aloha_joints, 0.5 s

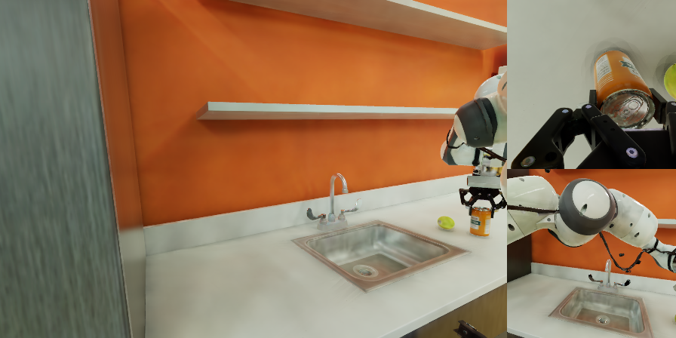R joints -45 60 -21 -61 22 129 -11, 449 -692 196, 10 -16 -98, 84 54 0, 57. Camera -45 454 522, 91 -39 -13, -40 -92 -4
[-0.780, 1.047, -0.361, -1.058, 0.378, 2.250, -0.183, 0.65]

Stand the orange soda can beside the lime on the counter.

[-0.781, 1.043, -0.360, -1.062, 0.378, 2.243, -0.184, 1.00]
